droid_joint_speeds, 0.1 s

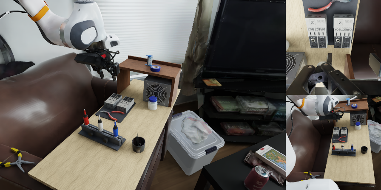R joints 12 26 -10 -119 12 161 -7, 664 12 396, 29 -1 -96, 1 100 -1, 67. Camera 45 -392 744, 81 29 -52, 36 -93 4

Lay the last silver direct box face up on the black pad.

[0.00, 0.00, 0.00, 0.00, 0.00, 0.00, 0.00, 0.25]
